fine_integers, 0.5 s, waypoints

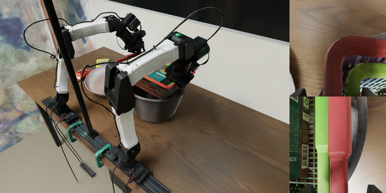R 305 -274 305, 40 28 -87, -6 -94 -33, 40. L 460 55 286, 60 -19 -78, 4 -96 27, 39. Camera -283 -571 759, 60 48 -64, 63 -77 1
30458,-27359,30545,-27618,1772,-5637,3988,45969,5508,28626,27403,1884,9073,3925

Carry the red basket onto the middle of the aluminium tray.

29803,-27148,32486,-27514,1547,-6563,0,45522,5715,31076,26977,1904,9913,0
